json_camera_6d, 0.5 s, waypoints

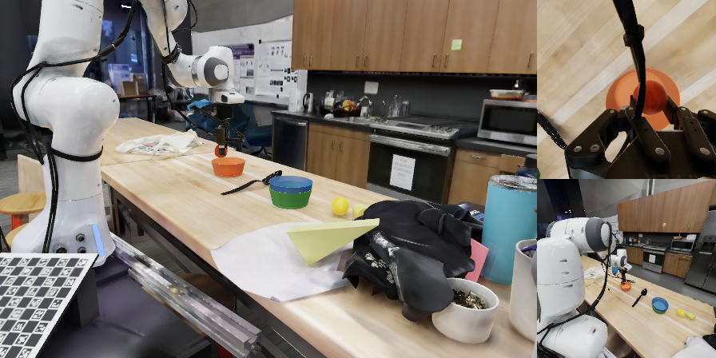R -159 -99 1316, -1 96 27, 5 -27 96, 40. Camera 344, 1 -96 -27
{"arm": {"position": [-0.159, -0.099, 1.316], "rotation": [-0.999, -0.027, 0.047, 0.053, -0.272, 0.961], "gripper": 0.040}}

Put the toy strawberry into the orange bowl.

{"arm": {"position": [-0.161, -0.060, 1.324], "rotation": [-0.999, -0.028, 0.046, 0.052, -0.268, 0.962], "gripper": 0.000}}
